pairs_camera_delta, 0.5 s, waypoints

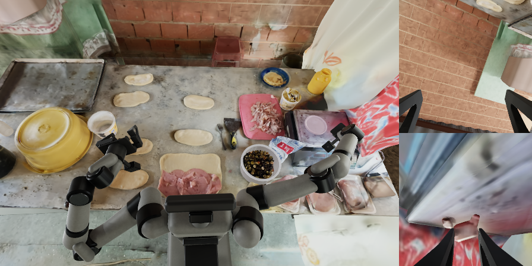R 728 20 1109, 50 14 86, -54 -72 43, 25. L -265 -3 765, -4 -63 78, -93 30 19, 89. Camera 1102, 1 -51 -86

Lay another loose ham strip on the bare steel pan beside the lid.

R: position x=+7 y=+5 z=+3 rotation rx=+1.1 ry=+1.2 rz=-0.1 grip=-2
